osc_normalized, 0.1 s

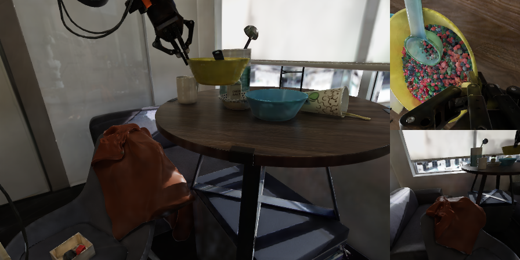R 555 -230 177, 24 -36 -90, -54 73 -43, 5. Camera 67 -609 209, 75 56 -36, 58 -81 -5

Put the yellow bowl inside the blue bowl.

[0.050, -0.079, -0.002, 0.000, 0.000, 0.000, 1.00]
